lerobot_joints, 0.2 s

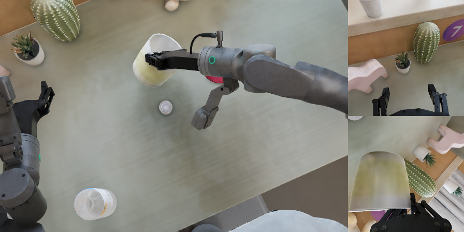R joints 22 40 -47 -103 -83 -21 21, 460 -31 136, 55 63 -54, -19 73 66, 6. L joints 5 23 3 -125 -36 59 16, 473 226 203, 82 -13 -56, -16 -99 0, 72. Camera 173 40 1038, 16 -7 -98, -40 -92 0
{"right_j1.pos": 21.5, "right_j2.pos": 40.1, "right_j3.pos": -47.3, "right_j4.pos": -102.9, "right_j5.pos": -83.3, "right_j6.pos": -21.4, "right_j7.pos": 21.1, "right_grip.pos": 8, "left_j1.pos": 4.8, "left_j2.pos": 23.5, "left_j3.pos": 3.3, "left_j4.pos": -125.1, "left_j5.pos": -35.9, "left_j6.pos": 59.4, "left_j7.pos": 15.5, "left_grip.pos": 100}

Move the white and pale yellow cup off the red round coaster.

{"right_j1.pos": 25.8, "right_j2.pos": 39.4, "right_j3.pos": -50.8, "right_j4.pos": -101.6, "right_j5.pos": -89.2, "right_j6.pos": -25.2, "right_j7.pos": 22.9, "right_grip.pos": 0, "left_j1.pos": 4.8, "left_j2.pos": 23.5, "left_j3.pos": 3.3, "left_j4.pos": -125.1, "left_j5.pos": -35.9, "left_j6.pos": 59.4, "left_j7.pos": 15.5, "left_grip.pos": 100}
